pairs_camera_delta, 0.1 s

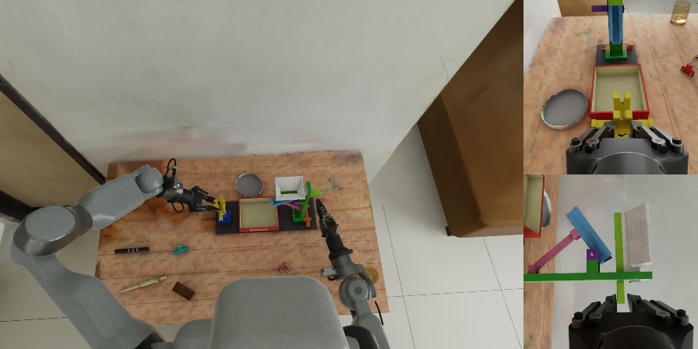R 190 95 1126, -29 -85 43, -1 -45 -89, 19. L -158 115 1210, 71 30 64, 3 89 -45, 23. Camera 1272, 0 -44 -90

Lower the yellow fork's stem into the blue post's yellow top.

R: position x=+0 y=+0 z=+0 rotation rx=+0.1 ry=+0.0 rz=-0.1 grip=+1 | L: position x=+0 y=+0 z=+4 rotation rx=+0.5 ry=-0.6 rz=+0.0 grip=-23
